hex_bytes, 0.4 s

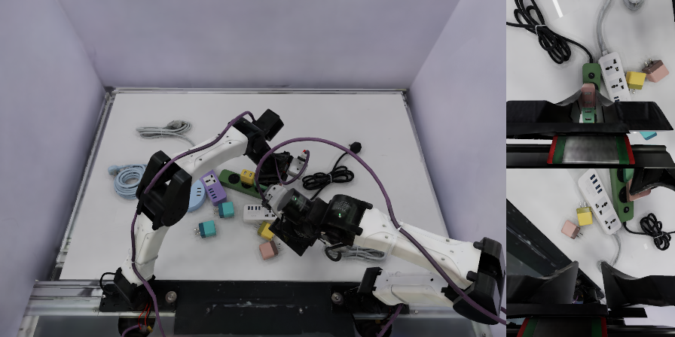R 109 797 295, -28 89 35, 60 -12 79, 47. L 68 854 471, 58 78 -22, -36 0 -93, 27. Camera 934, -1 85 52, 100 1 0

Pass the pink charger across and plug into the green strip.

8008008008008008007587C97EF836800800800FFF
